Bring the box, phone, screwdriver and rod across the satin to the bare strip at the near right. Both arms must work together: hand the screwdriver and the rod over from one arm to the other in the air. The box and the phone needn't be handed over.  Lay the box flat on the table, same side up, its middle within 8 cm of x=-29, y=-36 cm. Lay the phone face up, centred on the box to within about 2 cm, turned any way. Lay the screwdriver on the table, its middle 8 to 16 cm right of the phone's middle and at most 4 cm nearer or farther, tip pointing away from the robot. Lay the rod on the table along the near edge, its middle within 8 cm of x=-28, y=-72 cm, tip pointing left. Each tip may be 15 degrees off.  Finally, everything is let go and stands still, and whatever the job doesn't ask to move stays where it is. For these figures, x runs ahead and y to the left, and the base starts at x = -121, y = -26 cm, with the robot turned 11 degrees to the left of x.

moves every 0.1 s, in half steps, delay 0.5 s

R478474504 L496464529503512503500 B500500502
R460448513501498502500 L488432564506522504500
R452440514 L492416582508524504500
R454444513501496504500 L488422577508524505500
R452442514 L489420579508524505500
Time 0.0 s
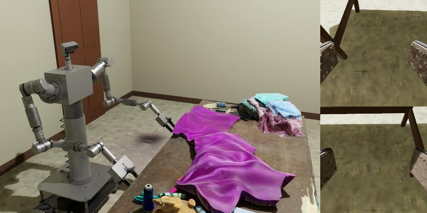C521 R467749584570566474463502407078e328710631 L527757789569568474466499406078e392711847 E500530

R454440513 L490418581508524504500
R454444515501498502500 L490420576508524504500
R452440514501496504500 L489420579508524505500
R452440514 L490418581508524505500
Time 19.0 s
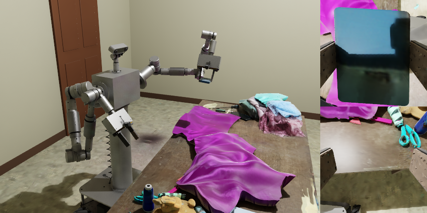C521 R466670564560574470456500410078e397701586 L575632708477592467408491537073e578628793 E500530

L364660320506510494490e404528359
L361656345503510486490e396526376
L363646372501510483490e392524394
L374630396498512480490e394522412
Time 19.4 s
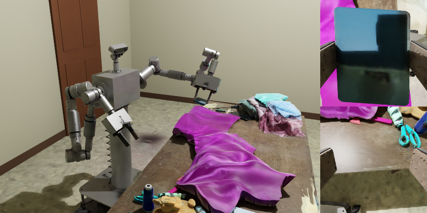C521 R466670564560574470456500410078e397701586 L560657663466588468411480541073e570634764 E500530

L392610421497512479490e400518432
L408586444497512483490e415514448
L434562460497510488490e434510465
L461534479498506492490e460506480
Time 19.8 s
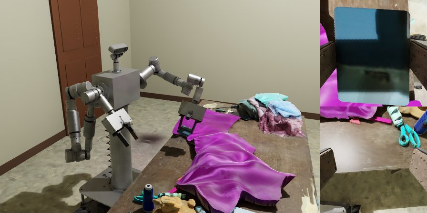C521 R465670564560574470456500410078e397701586 L533690626469591472412484545073e551640736 E500530

L483512491e483502491
hold
hold
hold
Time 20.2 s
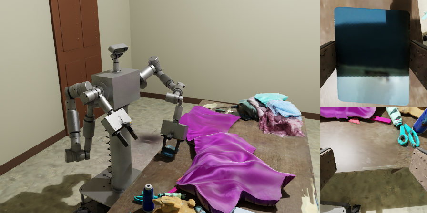C521 R465670563560574470456500410078e396701586 L511712610479594473415496553073e533644722 E500530

hold
R500498500500500500462 L502504499
R500500500500500500462 L502508499
R500500500500500500480 L501510502
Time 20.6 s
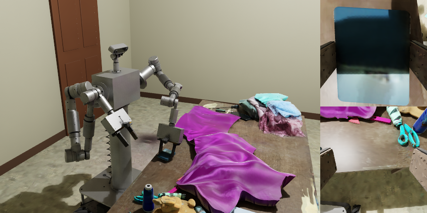C521 R465670563560574470456500410078e396701586 L508715608481594472416499555073e529645720 E500530

R500500500500500500495 L501508502
L500508500
L500510500
L500510500
L500508500
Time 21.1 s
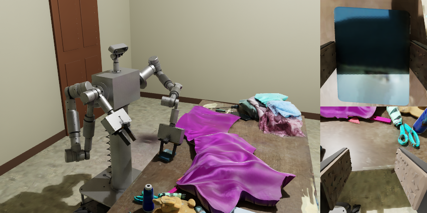C521 R465670564560574470456500410045e396701586 L509715608481594472416499554073e529645720 E500530

L500508500
L500508500
L500510500
L500510500
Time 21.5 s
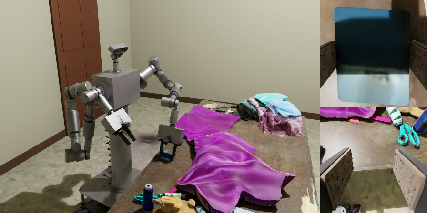C521 R465670564560574470456500410042e396701586 L509716608481594471416500554073e529645720 E500530

L500500500
L500500500
L500500500
hold
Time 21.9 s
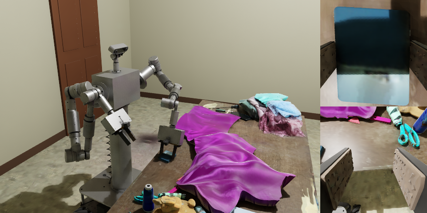C521 R465670564560574470456500410042e396701586 L509717607481594471416500554073e528646720 E500530

L501498502
L501496502
hold
hold
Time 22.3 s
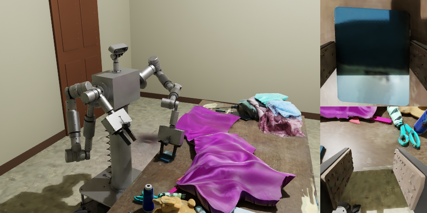C521 R465670564560574470456500410042e396701586 L509717607481594470416500554073e528646720 E500530

hold
L500500500500500500514
L500500500500500500506
hold
hold
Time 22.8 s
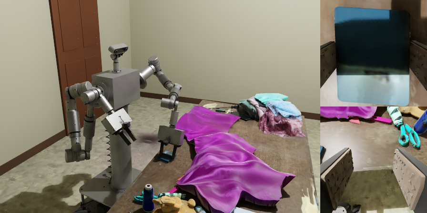C521 R465670564560574470456500410042e396701586 L509717607481594471416500554073e528646720 E500530

hold
hold
L501452502
L501402502
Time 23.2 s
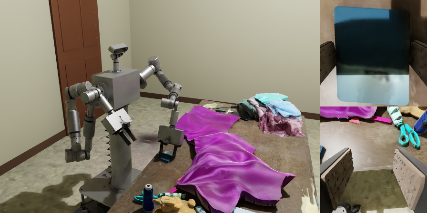C521 R465670564560574470456500410042e396701586 L509717607481594471416500554078e528646720 E500530

L520398530498490501500
L541418560500480500500
L553432576499476498500
L558438580499474498500
L557440582500474500500
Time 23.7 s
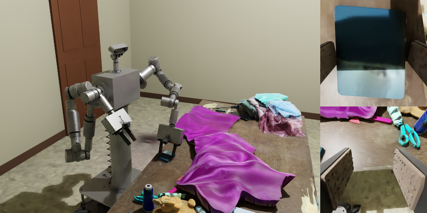C521 R465670564560574470456500410042e396701586 L509713609481594472416499554078e531645721 E500530

L557438582500474500500
L554438582500476500500
L556438581500474500500
L554440577500474500500
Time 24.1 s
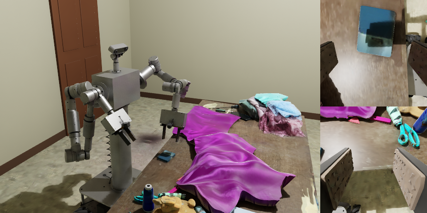C521 R465670564560574470456500410042e396701586 L515694620486594469409500542078e545641730 E500530

L553438580499476498500
L554436582499474498500
L554436582500474500500
L532464546500486500500
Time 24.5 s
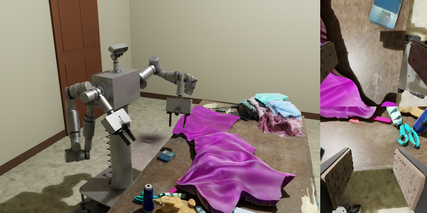C521 R465670564560574470456500410042e396701586 L526681638492594467403500524078e559639744 E500530

L509490511
hold
hold
hold
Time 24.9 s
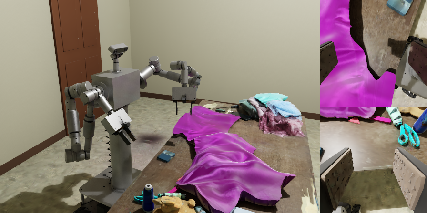C521 R465670564560574470456500410042e396701586 L537667655499594466400500504078e567636755 E500530

hold
L509500504498498501500e501508506
L531504512495492503500e505528520
L565508526492484507500e506556541
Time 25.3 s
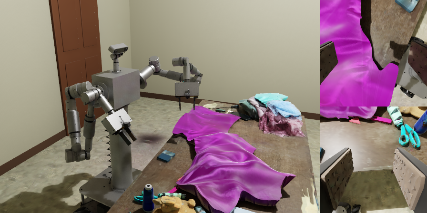C521 R465670564560574470456500410042e397701586 L541664659501594466400501499078e569635760 E500530

L601516547490474511500e505580562
L632526572488464512500e499596584
L663540607489454509500e491610606
L685556647492446510500e478614621
L690572689496438509500e462608633
L689584739500430507500e446602643
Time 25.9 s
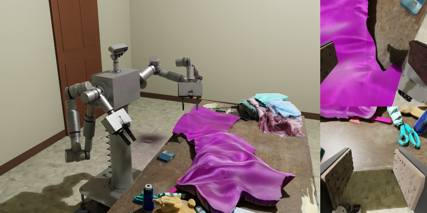C521 R465670564560574470456500410042e396701586 L550665663500592461400496492078e570644766 E500530

L667590775506428506500e433588644
L630586795512428504500e425568634
L595576807515430502500e419554629
L557562791517438501500e421538613
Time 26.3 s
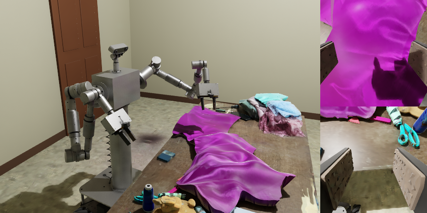C521 R465670564560574470456500410042e396701586 L585673687509589455410488459078e567665787 E500530

L525544754517448501500e432522593
L506526695514460501500e447512567
L498516613510478501500e469506537
L498506543503492501500e488500514
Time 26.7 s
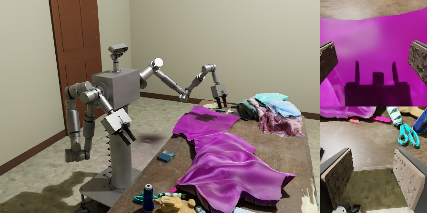C521 R465670564560574470456500410042e396701586 L618690745527591469444489418078e553682815 E500530

L500500507
hold
hold
hold
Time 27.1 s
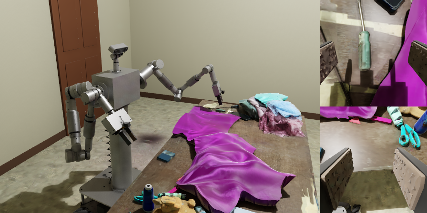C521 R466670564560574470456500410042e397701586 L623699794533594491476499403078e540688834 E500530

hold
L501530497501502502467
L504554495503504501467
L502554496503504501485
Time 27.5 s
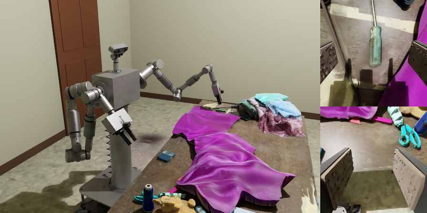C521 R466670564560574470456500410042e397701586 L622699797533594492477500403078e538688836 E500530

L500546496
L501526497
L500520500
L500522500
L499522498
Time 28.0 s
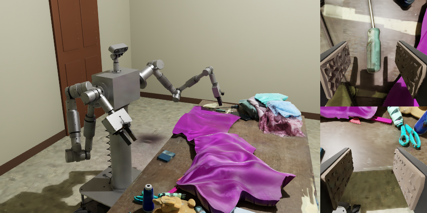C521 R466670564560574470456500410042e397701586 L624704796534594492475500403048e537689835 E500530

L500518500
L500514500
L498512501
L498510501
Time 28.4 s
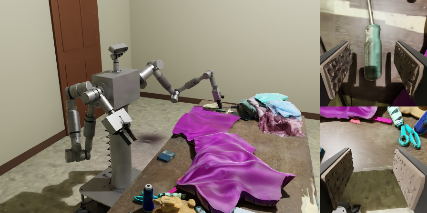C521 R466670564560574470456500410042e397701586 L624710796534594492475501403046e534691836 E500530

L500510500
L500510500
L499508498
L499504498
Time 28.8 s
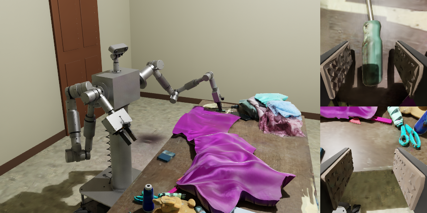C521 R466670564560574470456500410042e397701586 L624714796534594492475501403046e532692836 E500530

hold
hold
hold
L500500500500502500466
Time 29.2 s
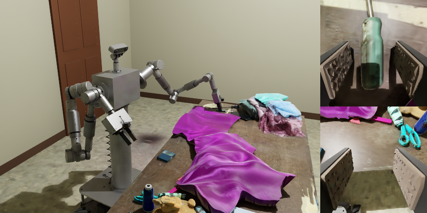C521 R466670564560574470456500410042e397701586 L624716796533594492475501403046e531693836 E500530

L500500500500502500466
L500500500500500500485
L500500500500500500491
L500500500500500500491
L500500500500500500491
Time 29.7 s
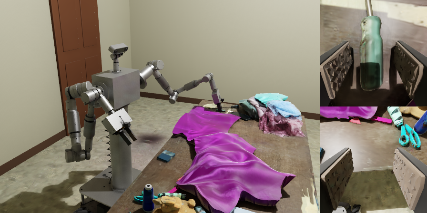C521 R466670564560574470456500410042e397701586 L624716796533594492475501403037e531693836 E500530

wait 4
L500452500
L499404498
L479400468500506500490
L463416438499510498490
L451428427499512498490
L449434423499512498490
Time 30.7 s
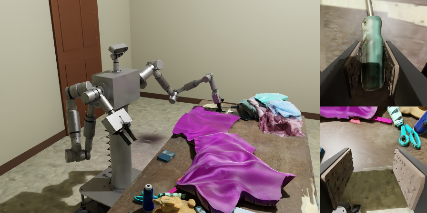C521 R466670564560574470456500410042e397701586 L623716796532594492474501403022e532692835 E500530

L447434420500514500490
L447436420500514500490
L447434420499514498490
L446434418499514498490
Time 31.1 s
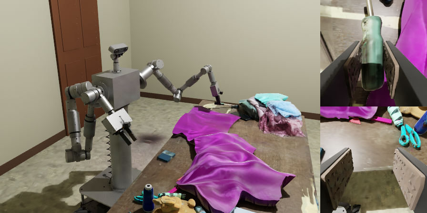C521 R466670564560574470456500410042e397701586 L618697788532594491471501404022e540688832 E500530

L446434418499514498490
L446434418499514498490
L446434418500514500490
L446432418500514500490e544448425
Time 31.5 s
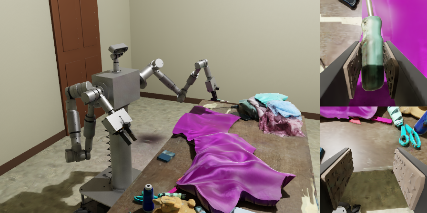C521 R466670564560574470456500410042e397701586 L607684772532594488462501408022e549685821 E500530

L471460455499508498490e525464468
L493486488
hold
hold
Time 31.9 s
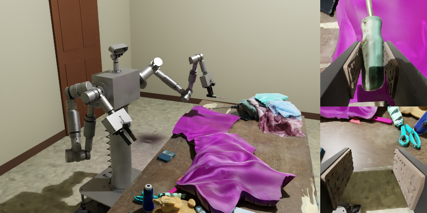C521 R466670564560574470456500410042e397701586 L595671756530594485453501412022e558680805 E500530

hold
hold
L498504480499502503490e498500489
L487516421497510507490e497500460
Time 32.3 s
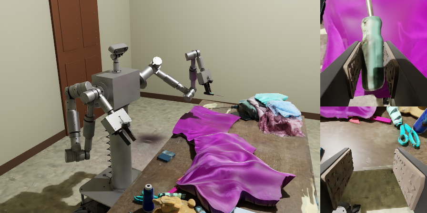C521 R465670564560574470456500410042e396701586 L589663745530594482448501415022e563674795 E500530

L467528345496520509490e493498423
L434540278495530510490e484494384
L395548234494536510490e472488359
L352556216498538508490e458476343
L315558221500538504490e443466338
L290562246501536497490e427458346
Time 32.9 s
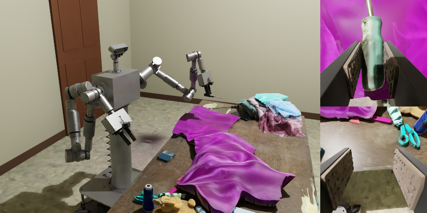C521 R466670564560574470456500410042e397701586 L588666736526595481445499417022e562674790 E500530

L284564282500534493490e417456361
L296562326498530489490e413456382
L327554371499524487490e419462408
L370542412499518487490e432470434
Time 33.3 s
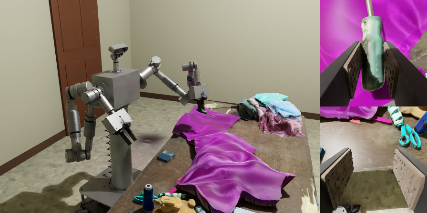C521 R466670564560574470456500410042e397701586 L564678681514596474426492433022e555670762 E500530

L424522452498510492490e459482464
L472510484e486494488
L495502496
L500500500
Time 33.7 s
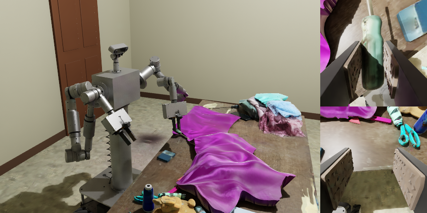C521 R465670564560574470456500410042e396701586 L521692637512595471413496452022e540662735 E500530

hold
hold
R507502503504500500500e507500500
R527510509514502501500e523498503
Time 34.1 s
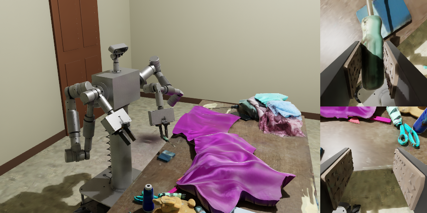C521 R465670564560574470456500410042e396701586 L506696628514594469409499458022e531659727 E500530

R553520522529504501500e546494503
R574528537541506506500e566490505
R590532553547506511500e582484509
R603530569550508517500e594476513
R606530586548510522500e599470517
R601528598544510530500e601464520
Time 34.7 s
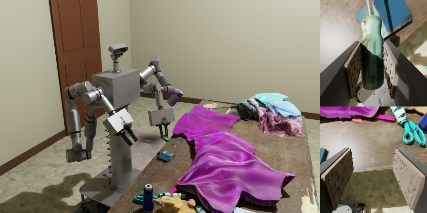C521 R469672565560576475454507411042e400700586 L506697628514594469409499458022e531659727 E500530

R592524601536510537500e601456523
R575518597527512540500e592452524
R562512595517514539500e586450525
R548510583508514537500e571454525
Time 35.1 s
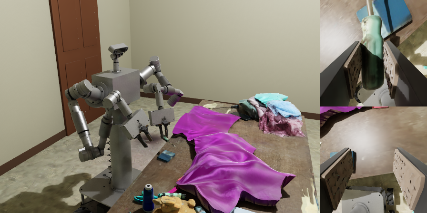C521 R488679577551586501446532422042e417696588 L506697628514594469409499458022e531659727 E500530

R536506567503512531500e558460523
R523502547501510521500e541470517
R512500528501506513500e523482512
R503500510e509492504
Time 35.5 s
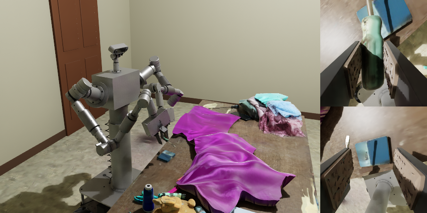C521 R506685598527594520429533438042e436688593 L506697628514594469409499458022e531659727 E500530

hold
hold
hold
hold
